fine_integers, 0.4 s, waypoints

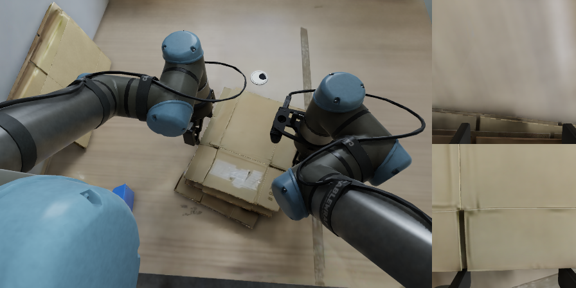R 443 -116 43, 0 4 -100, 97 -23 -1, 88. L 502 146 42, -2 -5 -100, 97 -22 -1, 88. Camera 130 27 765, 42 10 -90, 15 -99 -4
44341,-11589,4342,-24392,-19340,-429,8760,50239,14614,4209,24378,19397,-652,8760

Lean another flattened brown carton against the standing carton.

44580,-10561,5296,-24349,-19318,-552,8756,50366,15051,5205,24323,19318,-664,8760
